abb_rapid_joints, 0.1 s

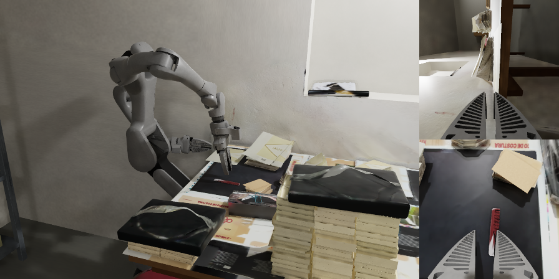R joints 29 -32 -135 -113 167 -9 -50, 478 -95 56, 20 0 -98, 1 -100 0, 41. L joints 148 -1 10 -106 85 17 49, 261 240 24, 98 19 -1, -1 0 -100, 16. Camera 958 -1667 806, -32 88 -34, 94 34 0
T_ROB_R: MoveAbsJ [29.4,-32.2,-134.7,-112.7,167.3,-9.4,-50.4], vmax, fine, tool0;
T_ROB_R: g_MoveTo 40.9;
T_ROB_L: MoveAbsJ [147.9,-1.3,10.1,-105.6,85.4,16.8,49.1], vmax, fine, tool0;
T_ROB_L: g_MoveTo 16.3;

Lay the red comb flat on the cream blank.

T_ROB_R: MoveAbsJ [29.6,-32.8,-135.0,-112.4,167.6,-9.2,-50.6], vmax, fine, tool0;
T_ROB_R: g_MoveTo 43.4;
T_ROB_L: g_MoveTo 17.6;
